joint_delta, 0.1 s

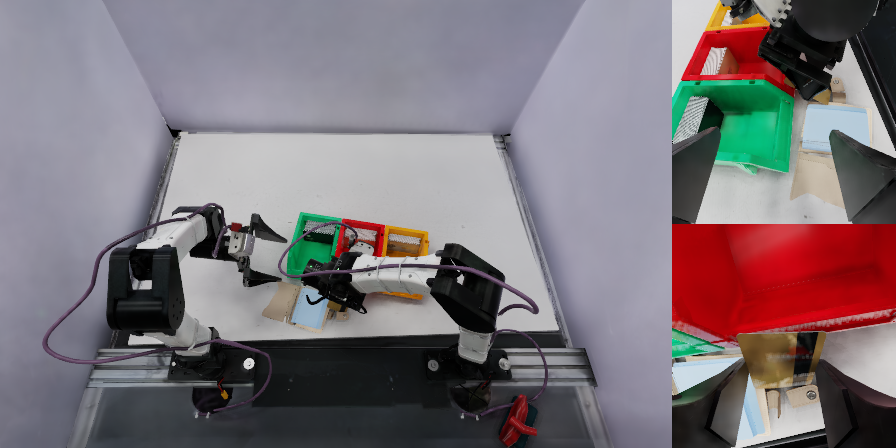R joints 66 106 67 -46 25 89, 173 -6 32, 43 -9 -90, -38 -92 -8, 53. L joints 1 89 50 -71 81 119, 216 146 156, -5 -99 -16, -99 7 -15, 90. Camera -169 17 957, 52 -1 -86, 0 -100 1

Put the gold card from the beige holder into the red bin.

R500500500500500500497 L500500500500500500499
